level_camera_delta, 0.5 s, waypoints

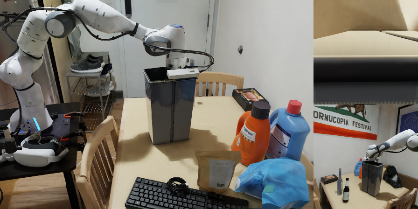R 80 631 1115, -1 99 -10, -97 -3 -24, 54. Camera 850, 0 50 86, 100 1 0

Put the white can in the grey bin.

R503519497502498497499
